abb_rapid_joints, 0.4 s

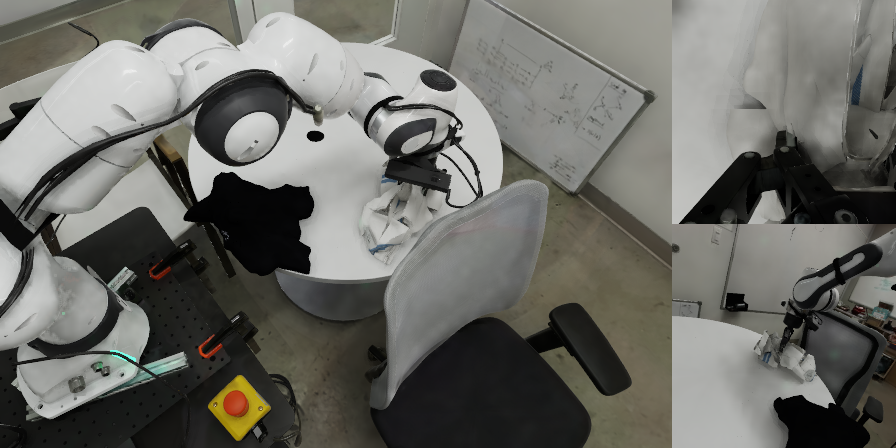R joints -4 61 -3 -78 4 139 -38, 717 -81 68, 1 0 -100, -50 87 -1, 47. Camera 155 -453 937, 34 41 -85, 76 -65 0
MoveAbsJ [-4.2,61.1,-3.1,-77.6,3.5,139.1,-37.9], vmax, fine, tool0;
g_MoveTo 46.7;

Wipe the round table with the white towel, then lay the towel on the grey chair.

MoveAbsJ [-4.1,57.9,-3.1,-80.2,3.5,137.7,-38.0], vmax, fine, tool0;
g_MoveTo 6.9;
